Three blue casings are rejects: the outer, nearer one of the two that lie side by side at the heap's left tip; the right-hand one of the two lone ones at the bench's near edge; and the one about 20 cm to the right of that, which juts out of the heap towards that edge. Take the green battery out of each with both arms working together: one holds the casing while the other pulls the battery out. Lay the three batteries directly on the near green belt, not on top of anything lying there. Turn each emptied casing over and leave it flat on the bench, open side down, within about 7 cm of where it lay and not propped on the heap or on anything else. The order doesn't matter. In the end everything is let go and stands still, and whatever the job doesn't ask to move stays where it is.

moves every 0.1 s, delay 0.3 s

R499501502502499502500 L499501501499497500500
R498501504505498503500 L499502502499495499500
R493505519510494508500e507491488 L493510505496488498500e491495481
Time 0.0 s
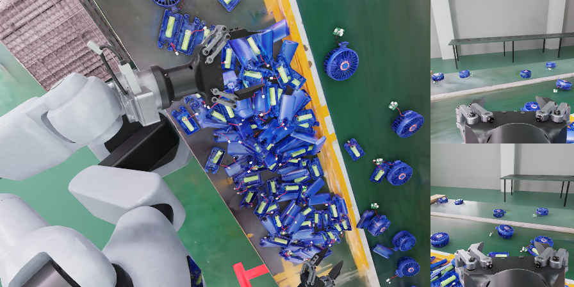C619 R605624088570530565568500427090e475632005 L538620229596525515515500401090e391631174

R486510533515491512500e512490486 L487519510494482498500e489494470
R480517544515490515500 L479535511491479500500
R477517552515490516500 L473541516490476499500
R476513556514490516500e523503497 L470544515488477500500e497495461
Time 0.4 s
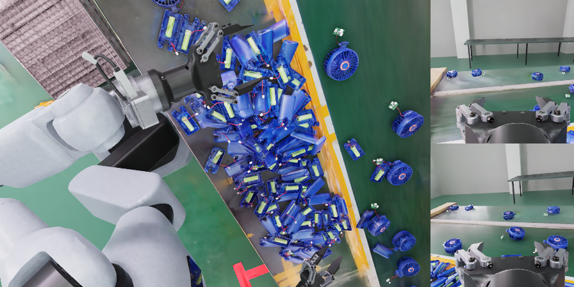C619 R602625095561526575573517434090e478632004 L535624233592524531533495406090e390631166

R475512556513490517500e528500493 L469546513487478502500e496493475
R473513556510490517470 L468547510487480504460
R473512557510490517470 L468547508486480505460
R473508558511491517479e529514512 L468543505486481507465e508505489
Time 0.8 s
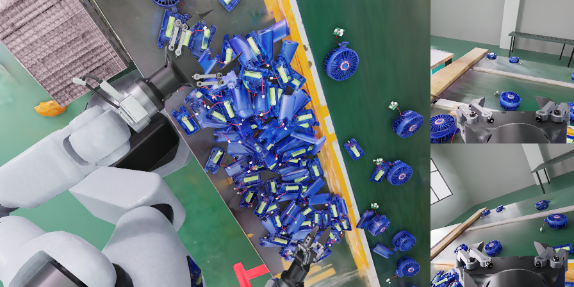C619 R592631117544522587573548452090e486634004 L522641242576531557564482425090e390632150

R474509557510491518494e531511511 L471539501487483508484e505505500
R471510557508490518500 L474534494489488512494
R472508557509491519500 L478529490489490512500
R472505558509492521500e523520530 L483522488491492512500e514514507
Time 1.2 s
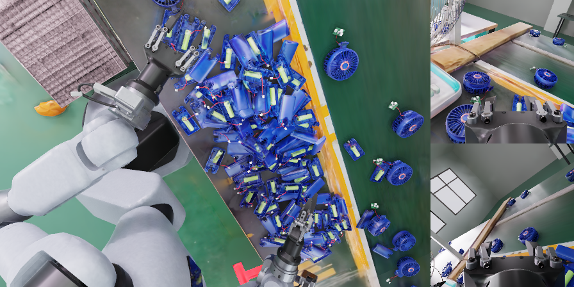C619 R581635141526517595563572470060e496640010 L507660245553551568584478451046e394634143

R473506557509492522500e525516529 L487519486492493512500e506510522
R475506551507492520500 L492517485494496512500
R478506545507493520500 L496516484496498511500
R484502533506495517500e516506517 L498519487497499507500e496499522
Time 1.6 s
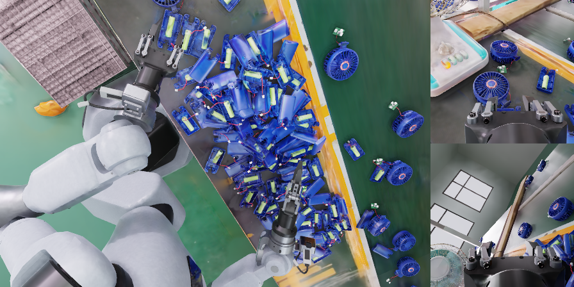C619 R570637164510509599540591488060e504648021 L497672240532569565593489466045e398638145

R490503523504496515500e520499505 L500522489498500504500e489494522
R494504511502497509500 L498518494500501503500
R497503505501499506500 L499513496
R499501502500499503500e512495493 L499507498e493494514
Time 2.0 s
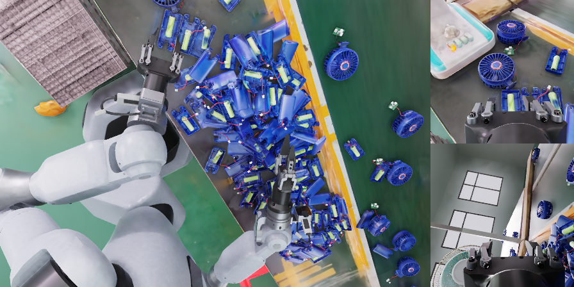C619 R563638179501501600515599499060e510652030 L496679235522575563595498469045e398640153

Re513494492 L499503499e495496514
hold
hold
hold
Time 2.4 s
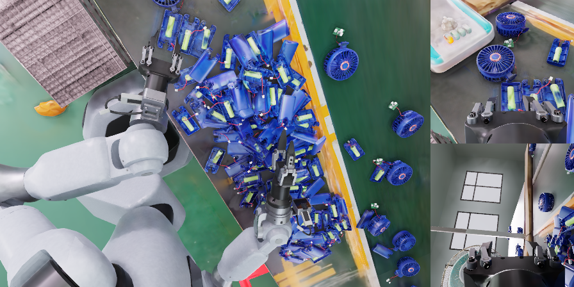C619 R563639180499501600510599499060e513651030 L496682234522575563595499468045e396638157

hold
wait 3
L501502503500500500476
L503503505499499500476
L504502506500499500484e499498526
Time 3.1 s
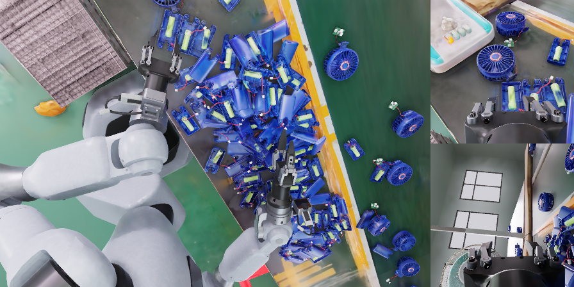C619 R562639180499501600510599500060e514651029 L495682234522575563595499468045e395637159

L504502506e495494532
L504503506
L503503504
L503502504
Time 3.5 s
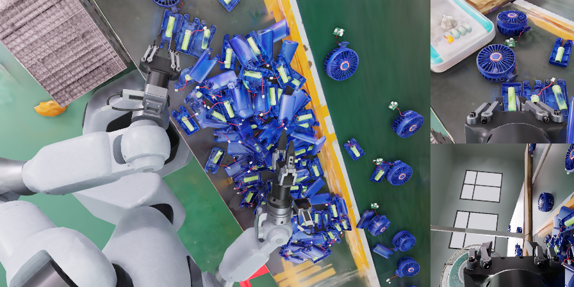C619 R562639180499501600510599500060e514651029 L496683236521575563595499469022e395637163

L504503504e501498517
L504503504499499500500e501497519
L502504503
L502504502
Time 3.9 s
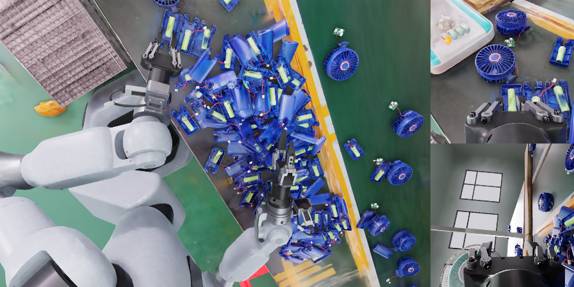C619 R562639180499501600510599500060e514651029 L497685237521575562595499469022e395637168

L501506501
L501505501
L501506500
L501506500e498497506
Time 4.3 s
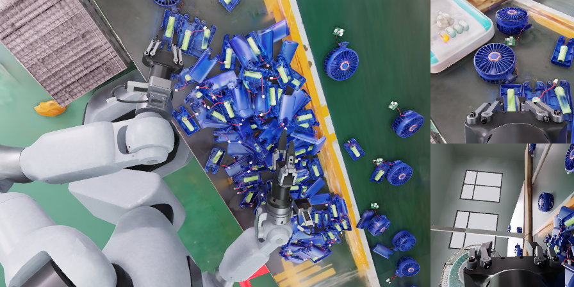C619 R562639180499501600510599500060e514651029 L497687238520576562595500470022e395636172

L501505500e498497507
L501505500
L501505499
L501505500
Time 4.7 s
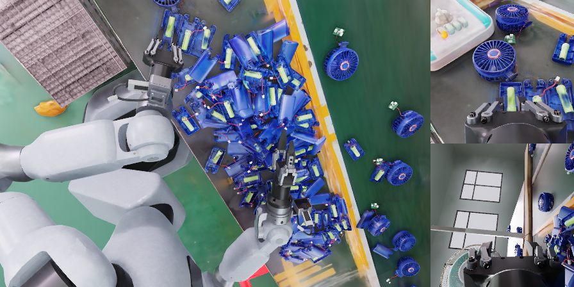C619 R562639180499501600510599500060e514651029 L497689238520576562595500470022e395636173

L501506500
L501506500
L500500500
L500500500
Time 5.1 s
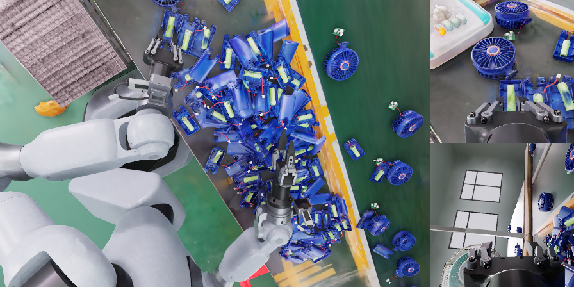C619 R562639180499501600510599500060e514651029 L498691238520576562595500470022e395635173

hold
hold
L500500500500500500479
L500499500500500500479
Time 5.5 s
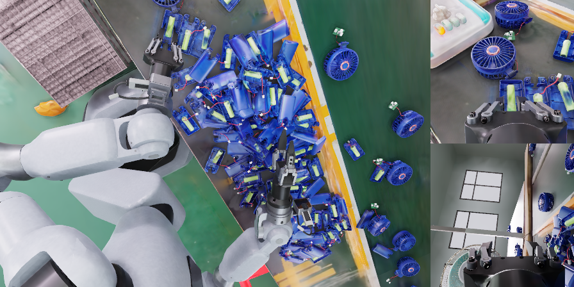C619 R562639180499501600510599500060e514651029 L498691238520576562595500470022e395635173

L500499500500500500487
L500499500500500500487
L500499500500500500487
hold
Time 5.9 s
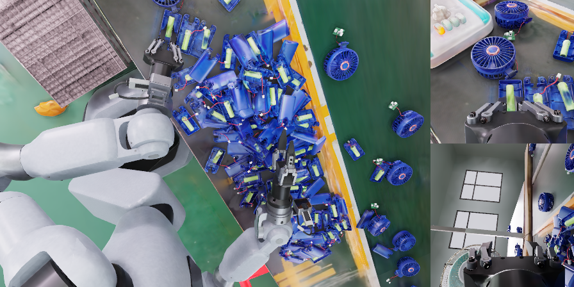C619 R562639180499501600510599500060e514651029 L498691238520576562595500470014e394635173

L496496497
L492493494
L492485494
L494479495
L507466499499502493490
L518455503497504486490
L532452504495506477490
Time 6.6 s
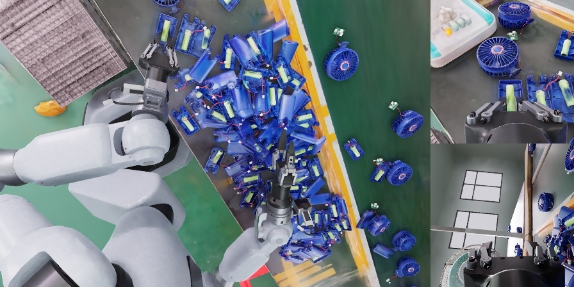C619 R562639180499501600510599500060e514651029 L494686235520576562595500470014e391632172

L542457501492507471490
L543464495490507470490e484482495
L544468491489507470490e489487495
L545473483487508471490
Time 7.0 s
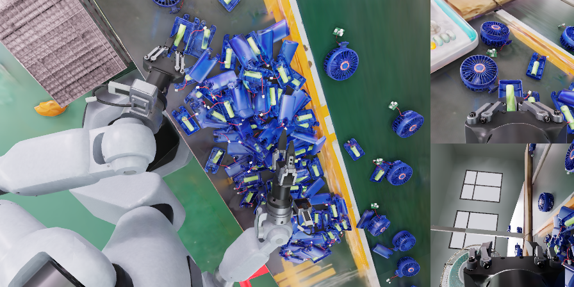C619 R562639180499501600510599500060e514651029 L511667233554569548584461462014e386627170

L546475478486507471490
L546476472486505472490
L546478467485505473490
L547478461484506473490
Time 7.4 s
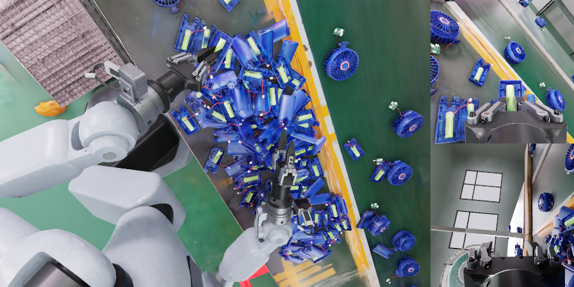C619 R562639180499501600510599500060e514651029 L530656225582549530557426464014e386627166

L545479460484505474490
L539482462485503477490
L535485464486503479490e518516497
L527489472488502483490e512510507
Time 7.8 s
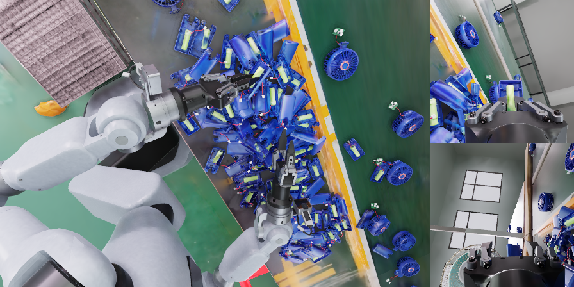C619 R562639180499501600510599500060e514651029 L549645210597517516520404480014e392634161

L520495477490502487490
L513497486494502491490
L508499494496501494490e503502511
L503499498498500497490e499499513
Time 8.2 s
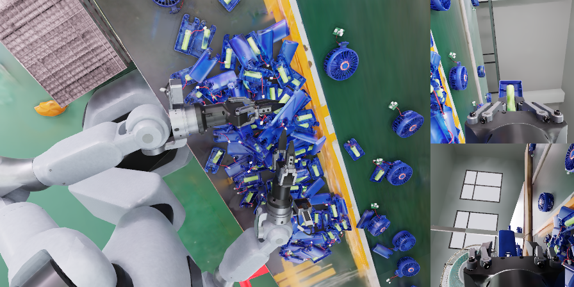C619 R562639180499501600510599500060e514651029 L560639198599494512494400497014e398640159

L501501497
hold
hold
hold
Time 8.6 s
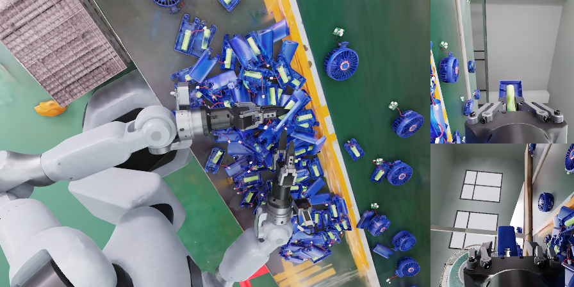C619 R562639180499501600510599500060e515651030 L562639196599490511489401501014e400641161

R497500506501499501500
R494500511502497502500
R489500522503496502500e521499509
R488500529503496502500e527498513
R488502527501497501500
R493501523
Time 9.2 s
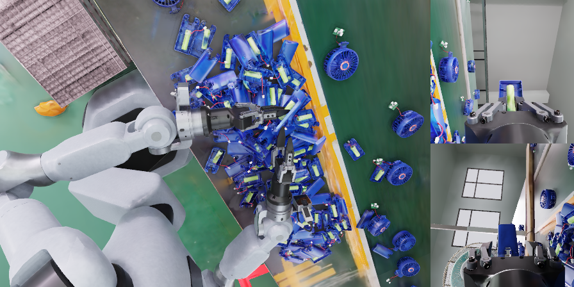C619 R561639185497497600508600503060e517652033 L562639196599489511489401501014e400641161

R496500515e516497507
R498500510e520494500
R498501504499499499460
R498501502500499500460
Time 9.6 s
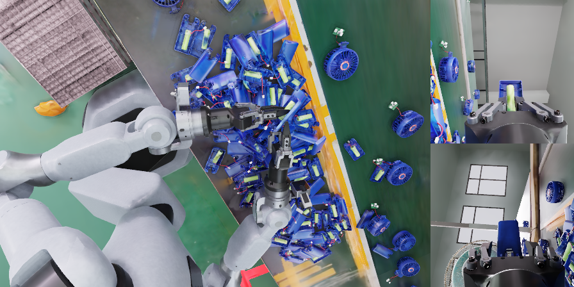C619 R557639194494496600506600504060e523652037 L562639196599489511489401501014e400641161

R500501500500500500460
R500500500500500500460
R500500500500500500460
R500500500500500500460
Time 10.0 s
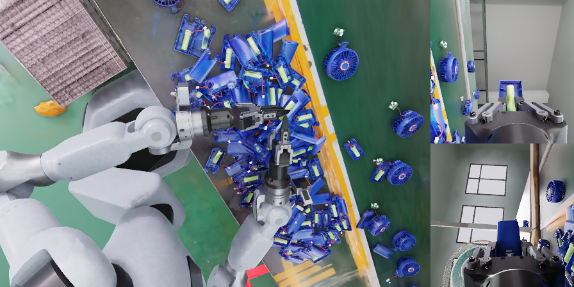C619 R557639195494496600507600504042e527650037 L562639196599489511489401501014e400641161

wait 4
L499500501
L497500502
L493500505
Re512494495 L489500507e489490513
R500504497499500499490e515490491 L482502514e484485515
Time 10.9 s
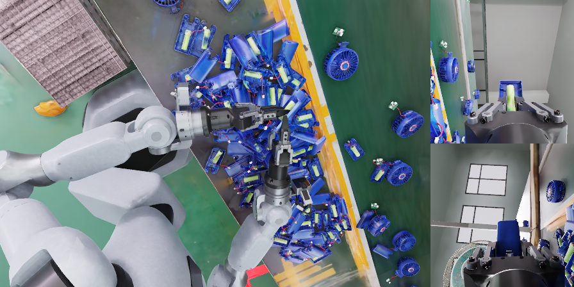C619 R557639195494496600507600504042e528650036 L561639196599489511489401501014e398640162

R499508494498498497490 L477504519
R486514499495494489490 L493510533505504507490
R473519505492490480490 L511515543510509513490
R459520513491487474490 L528513549516512516490
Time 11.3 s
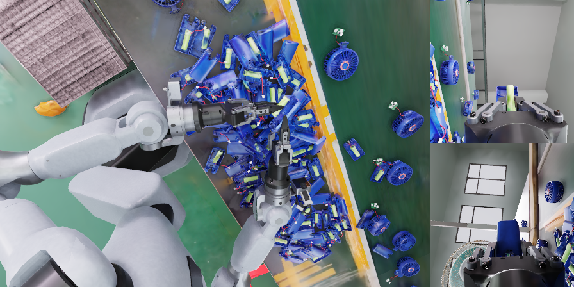C619 R556642194491499600512599502042e532648036 L555640202599491509491400501014e396636172

R451520518491485471490e536486515 L539515548520512519490
R445517522493483470490e538486524 L545513545523510520490
R445517522494483469490 L547514541523509519490
R444516524496483469490 L548516537524507518490e557479566
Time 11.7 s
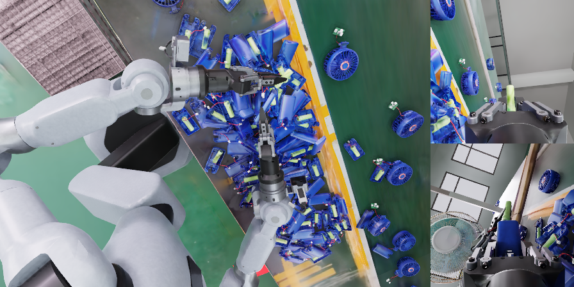C619 R542650199478517596544590494042e539645039 L564648217599513494512402481014e403633192

R444515525497484469490e531486545 L548518537525505519490e562478556
R446516526497485469490e531482551 L547520533525503520490
R446518526498484468490 L549520532525501519490
R446524526498485468490 L549524527525499518490e575495516
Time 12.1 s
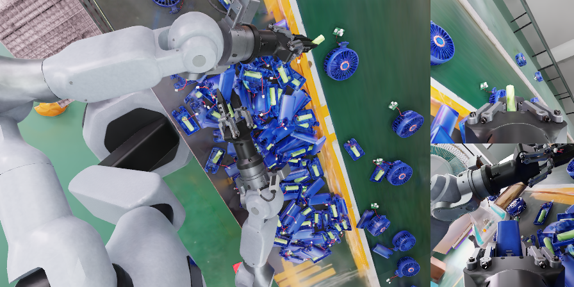C619 R520658209470537588581559503042e551641055 L583656233590544494535423447014e427628218

R448530526498486467490 L547529525525498519490e577491509
R456536521498489475490e505481558 L538535519519498516490
R466542517499493483490e501484546 L531538513512498511490
R485546508499497491490 L516540510506498506490
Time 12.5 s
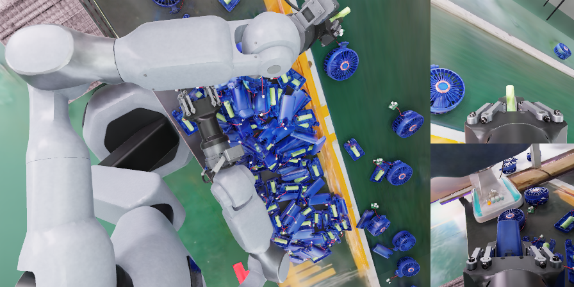C619 R498666221475554581597514521042e557636077 L601668246573567517554461425014e453626226

R492543501 L508535505e512495501
R500535498 L501527504e504492505
R498526497 L499519504
R499516498e502497502 L500511502
